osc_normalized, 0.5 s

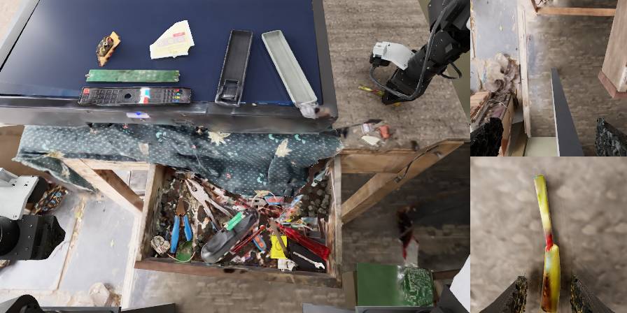R 478 -361 16, 8 14 -99, 80 -61 -3, 33. L 154 349 42, 20 -1 -98, -3 -100 1, 65. Camera 59 -2 550, 44 1 -90, 0 -100 -1

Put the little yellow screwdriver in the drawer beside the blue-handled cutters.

[-0.003, -0.004, 0.000, -0.005, 0.001, 0.003, 0.67, 0.000, 0.000, 0.000, 0.000, 0.000, 0.000, -0.41]
